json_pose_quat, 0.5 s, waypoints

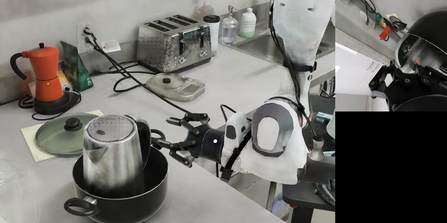R 486 267 196, 95 -30 -5, 21 76 -62, 54. Camera 276 1111 751, 21 -84 -50, -97 -24 0
{"arm": {"position": [0.486, 0.267, 0.196], "rotation": [0.608, -0.131, 0.714, -0.323], "gripper": 0.054}}

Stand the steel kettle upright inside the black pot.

{"arm": {"position": [0.469, 0.262, 0.227], "rotation": [0.612, -0.125, 0.708, -0.330], "gripper": 0.053}}
